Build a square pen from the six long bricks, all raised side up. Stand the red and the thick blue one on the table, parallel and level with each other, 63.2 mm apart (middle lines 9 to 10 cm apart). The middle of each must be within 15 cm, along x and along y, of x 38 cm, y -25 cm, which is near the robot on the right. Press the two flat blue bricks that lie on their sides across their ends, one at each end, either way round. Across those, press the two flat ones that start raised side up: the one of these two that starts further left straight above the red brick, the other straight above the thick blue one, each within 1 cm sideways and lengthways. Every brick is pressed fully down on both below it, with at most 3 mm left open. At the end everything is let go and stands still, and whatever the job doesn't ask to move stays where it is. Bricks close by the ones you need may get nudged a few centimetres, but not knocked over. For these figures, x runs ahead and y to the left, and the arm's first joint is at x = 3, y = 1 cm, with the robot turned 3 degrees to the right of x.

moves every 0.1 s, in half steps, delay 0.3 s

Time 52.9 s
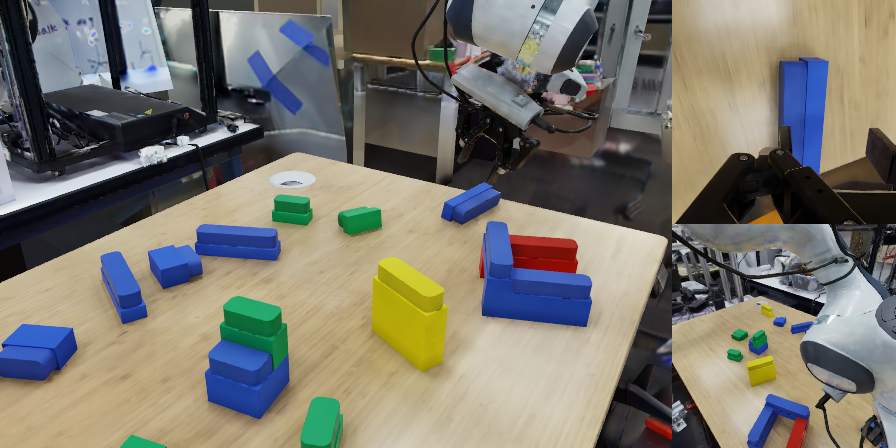C526 R559586482475593526433464565058e577458372

R500500490
R502502490
R502502490
R501500494
hold
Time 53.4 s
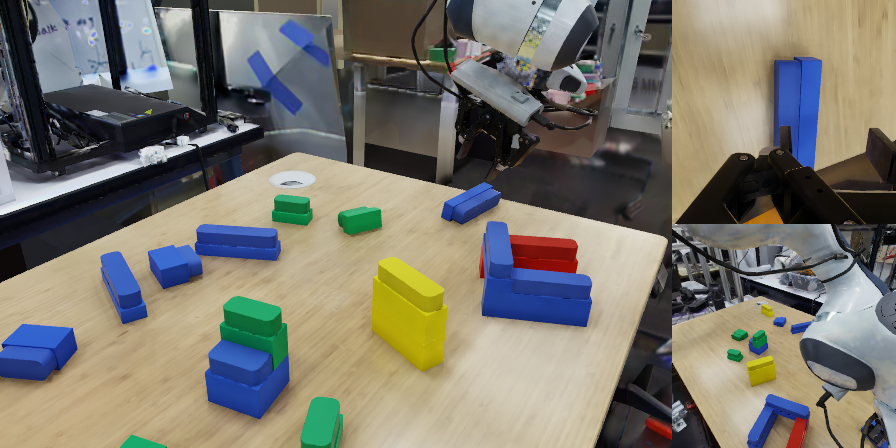C526 R559585482475593526433463565058e577458371

hold
hold
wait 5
R502510500
R502520500
R502544502
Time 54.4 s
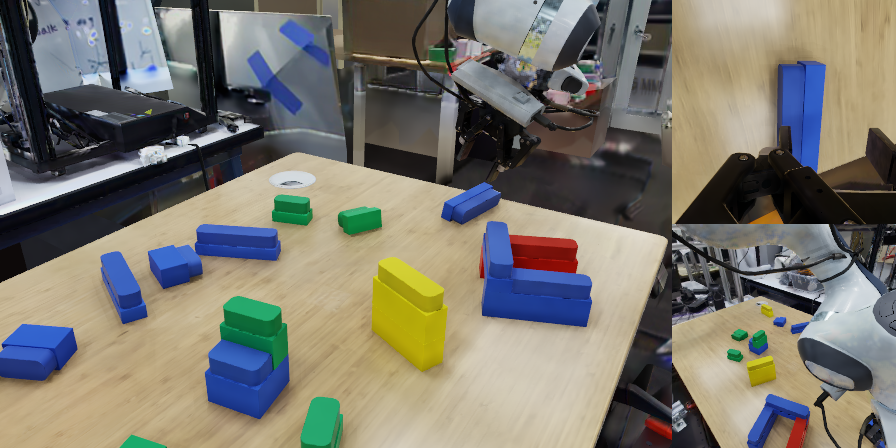C526 R559585481474593526433464565058e577458371

R501566506
R495584513
R493592523
R491580531
R488566536
R490546537504504499500
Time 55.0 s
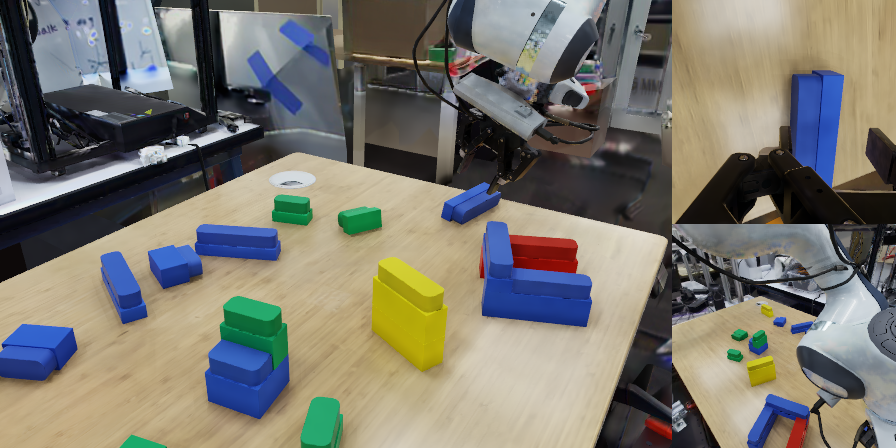C526 R559592479474594524432465565058e577459374

R492532535506504499500
R497522532506504499500
R498516528506504499500
R498516526504504499500
R499516524504504499500
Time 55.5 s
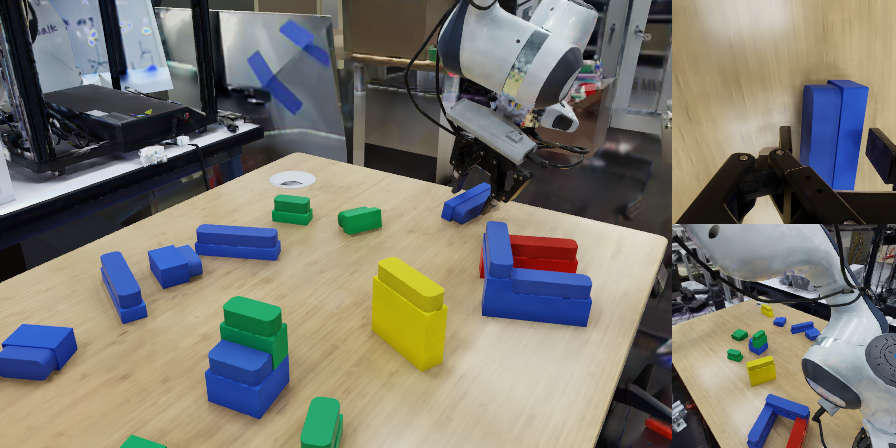C526 R558600480474594523432465565058e575464379

R499516524504504499500
R500516520
R499514514
R500508508
R499500504
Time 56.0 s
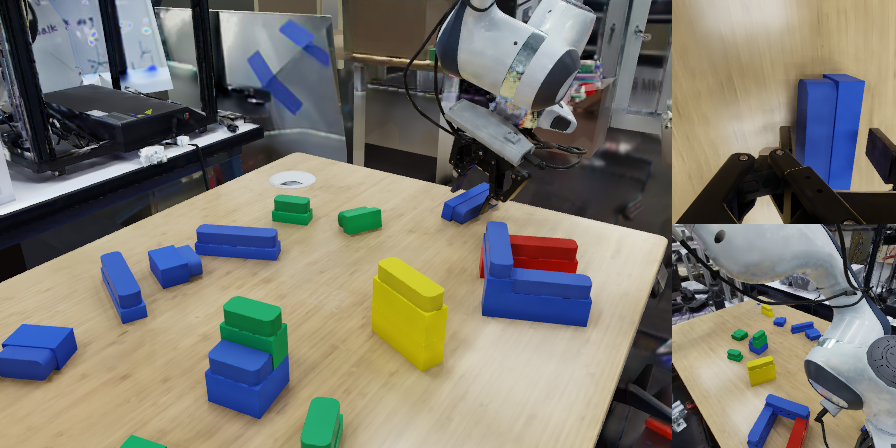C526 R558601483474593525433464565058e575465380

R500496500
R500494498
R501494496
R499496496
R499496496
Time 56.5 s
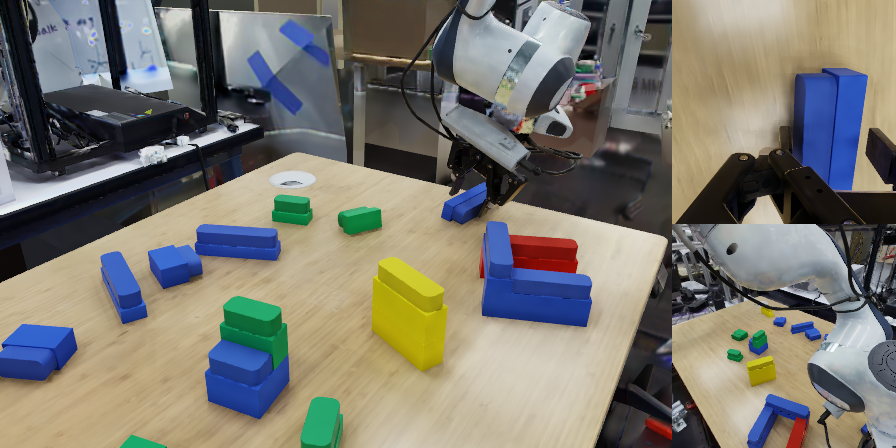C526 R557603484475593525433464565058e574467382

R499496496
R499496496
R501496496
R501496496
R499496496500500500460
R499496496500500500460
R499496494500500500460
R501498494500500500460
R501500494500500500461
R501500494500500500462
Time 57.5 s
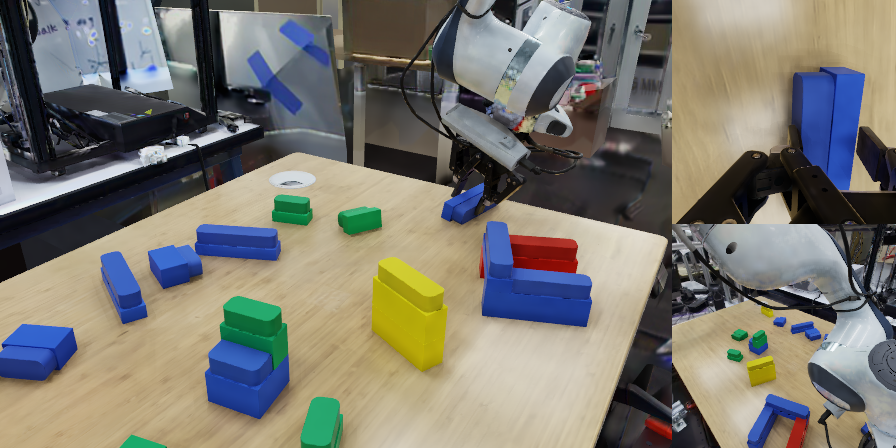C526 R557602484475593526433464565038e574467382

R501494496500500500462
R500488498
R500460500
R500436500
R502394498
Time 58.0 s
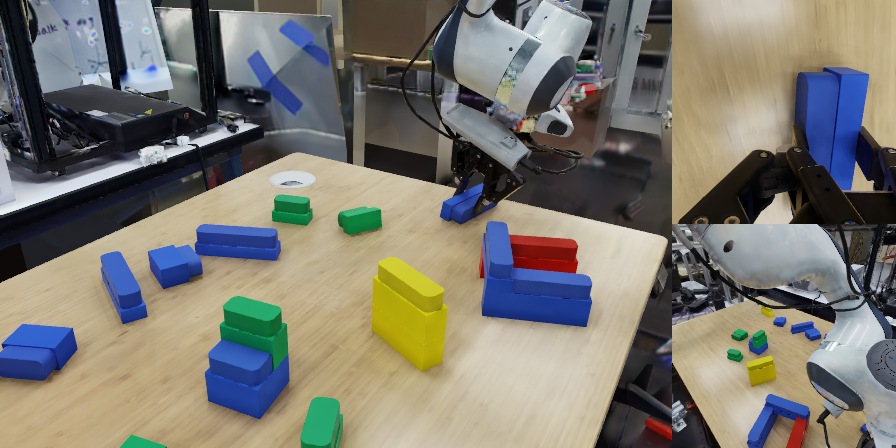C526 R557602484475593526433464565038e575465380

R502360492
R503338486492502498490
R504330480490502498490
R511360468480500488490
R520394457472496478490
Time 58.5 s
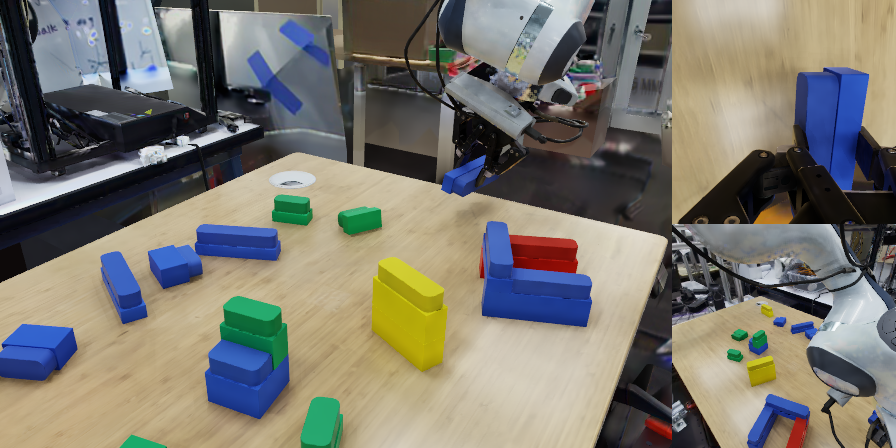C526 R557584486474593528432462563038e577459373

R527444451463494461490
R533478454457492452490
R538500459455490443490
R542508466454488437490
R547510473457488433490
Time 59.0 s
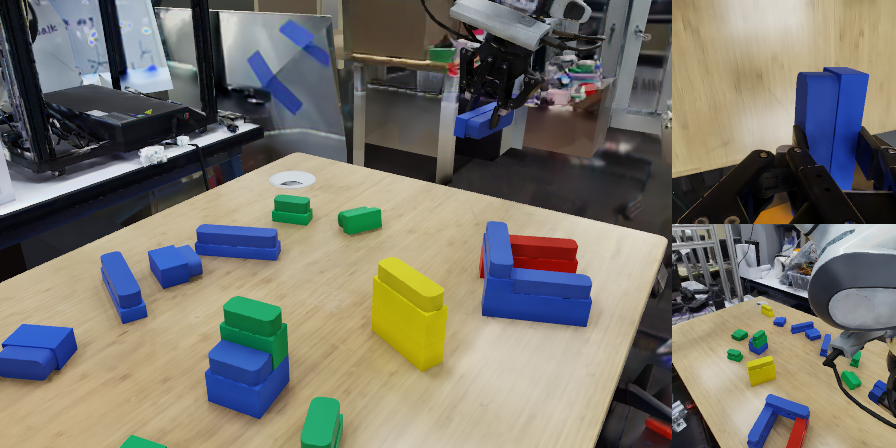C526 R559563477485598512424481562038e580452362

R549510480458488430490
R549518484462490430490
R548526486466490429490
R545554491472490432490
R542576495475492435490
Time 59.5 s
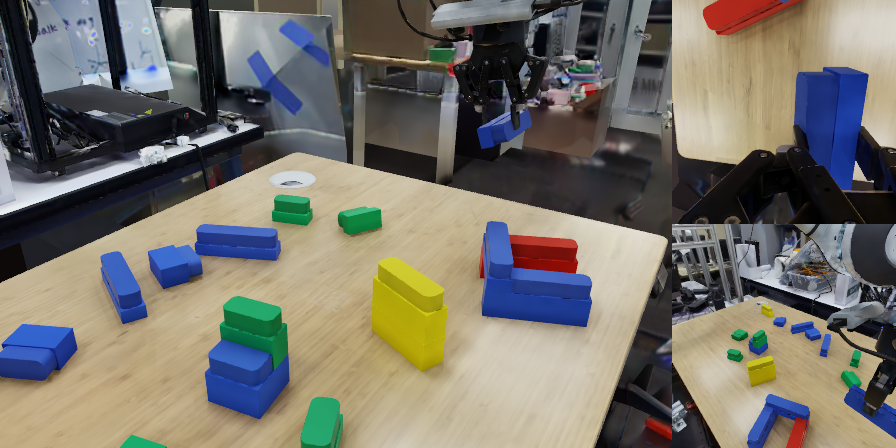C526 R564563466515598486417520552038e575455365

R539604498480492440490
R538622502484494443490
R536622506487494448490
R533614509490494453490
R527588518496496462490
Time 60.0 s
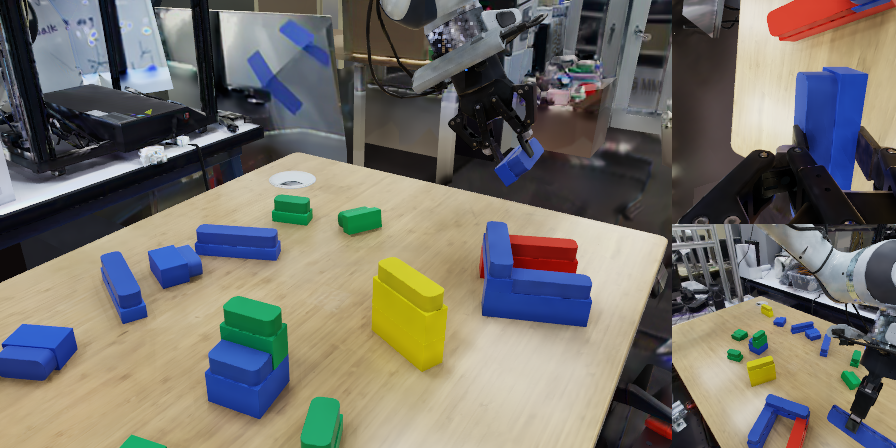C526 R570579458549582471425557535038e564465375

R519566525500498469490
R516542530505500477490
R511528533506500481490
R511516533507500485490
R509510533509500486490
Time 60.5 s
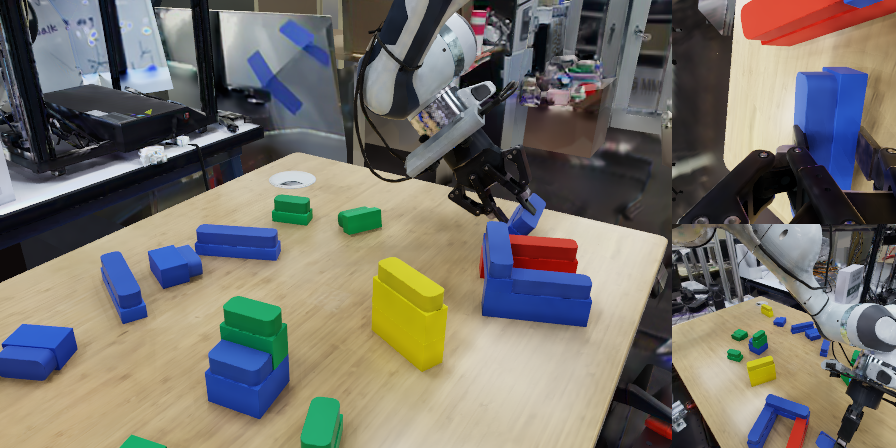C526 R573597454561572466433570527038e555477383

R510508531509500488490
R510508529509500488490
R510508529509500488490
R510508529509500488490
R510508529509500488490
R510508529509500488490
R509506526506500489490
R506504520504500491490
